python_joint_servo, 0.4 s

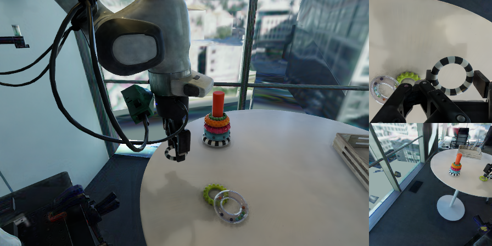R joints -8 -3 -2 -149 3 147 6, 439 -71 116, 3 2 -100, 28 96 2, 62. Camera 204 -418 428, 53 70 -48, 78 -62 -3
arm.servo_j([-0.139, -0.050, -0.031, -2.605, 0.044, 2.574, 0.107])
arm.gripper.move(0.062)

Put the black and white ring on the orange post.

arm.servo_j([-0.097, 0.063, 0.020, -2.239, 0.002, 2.297, 0.478])
arm.gripper.move(0.022)
